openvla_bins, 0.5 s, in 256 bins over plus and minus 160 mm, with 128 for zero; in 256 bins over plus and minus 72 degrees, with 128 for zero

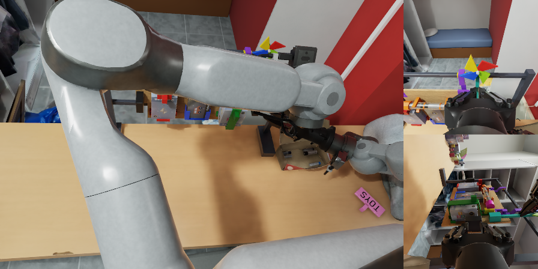R 199 -59 889, -91 -40 13, 14 -57 -81, 31. L 152 -172 767, -14 -39 91, 99 1 15, 7. Camera 873, 14 -55 -83

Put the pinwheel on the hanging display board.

128 128 128 128 128 128 86 127 133 135 128 128 128 0
